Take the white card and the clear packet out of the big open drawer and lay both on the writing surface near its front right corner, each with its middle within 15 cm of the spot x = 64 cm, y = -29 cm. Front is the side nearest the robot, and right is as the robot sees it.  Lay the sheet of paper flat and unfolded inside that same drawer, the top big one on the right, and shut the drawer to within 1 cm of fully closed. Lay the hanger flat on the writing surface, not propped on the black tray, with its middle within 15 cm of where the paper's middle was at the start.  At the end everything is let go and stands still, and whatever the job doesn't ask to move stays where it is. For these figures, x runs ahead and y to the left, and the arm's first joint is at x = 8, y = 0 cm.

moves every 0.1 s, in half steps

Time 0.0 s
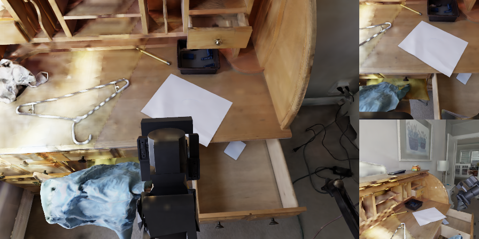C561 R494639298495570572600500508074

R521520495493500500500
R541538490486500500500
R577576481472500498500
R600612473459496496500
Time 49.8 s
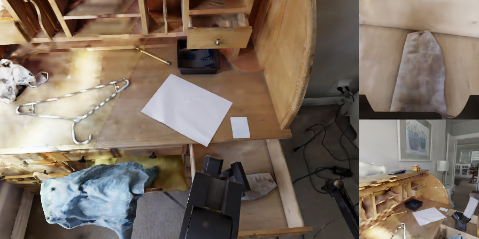C561 R548725299572567516523499403049

R503518510
R501516508
R503518507
R503518507
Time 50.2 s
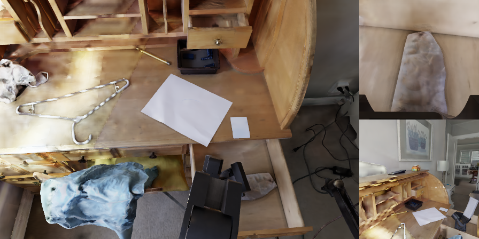C561 R548726299573567517523500403049

R503518507
R502514504
R499512502
R496512499
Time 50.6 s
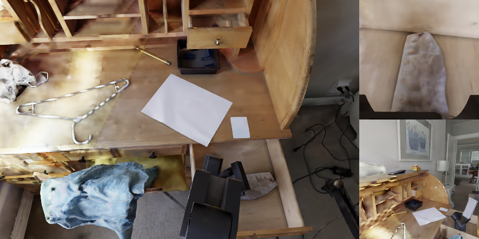C561 R549726300574565516521500402049

R494512498
R494510498
R494510498
R494510498
R494510498
R494510498
R494508498
R495508497
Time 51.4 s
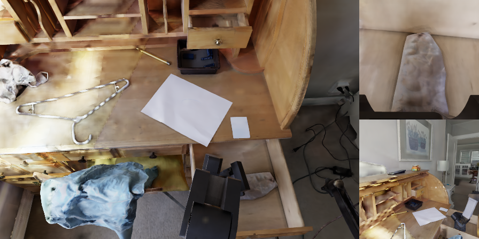C561 R550726300575565515520499402049

R494508498499498504460
R493510495499498504460
R492510497498498506465
R491512491495498507486
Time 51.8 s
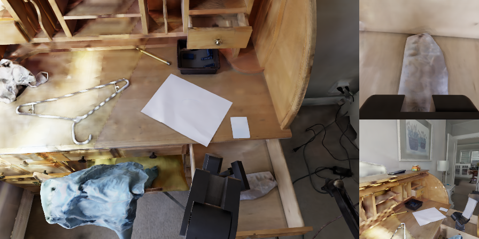C561 R550726302575564516520501402005

R491510489494498505495
R493510490494498505495
R493508490495496504495
R496500495497498505495
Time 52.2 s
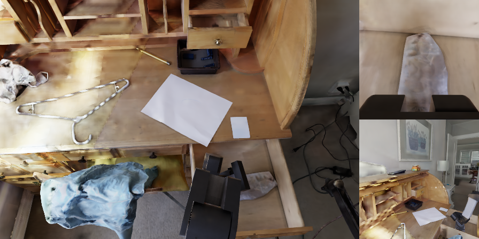C561 R550726301575565516520501402005

R501490498497500505495
R507466505498504503495
R510442514500504503495
R512412518506506499495
